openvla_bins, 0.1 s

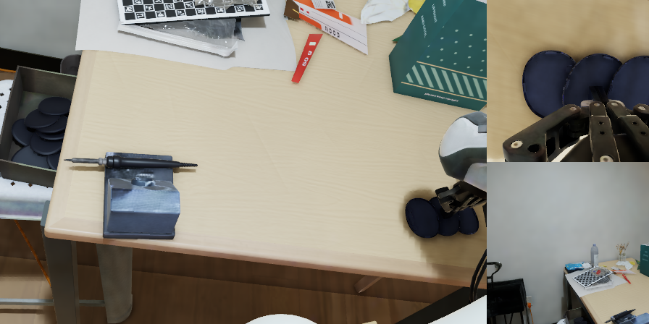R 382 92 1096, -21 51 83, -95 10 -30, 0. Camera 867, 26 -51 -82

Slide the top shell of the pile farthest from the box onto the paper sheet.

126 131 132 128 128 128 0
